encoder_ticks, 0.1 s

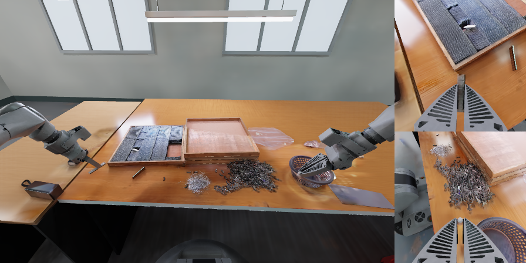R joints 51 -75 -155 -73 51 8 59, 350 -422 120, 18 47 -86, 93 -36 0, 12. L joints 18 64 51 -59 -21 41 -61, 452 517 68, 33 -20 -92, -52 -85 0, 12. Base. Camera -117 25 630, 84 0 -54, 0 -100 0
2629,1198,280,1219,2625,2140,2721,12,2254,2776,2632,1376,1814,2514,1358,12,0,0,2048

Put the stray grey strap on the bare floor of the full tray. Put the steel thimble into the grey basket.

2629,1198,280,1219,2625,2140,2721,5,2254,2776,2632,1376,1814,2514,1358,6,5,-9,2052
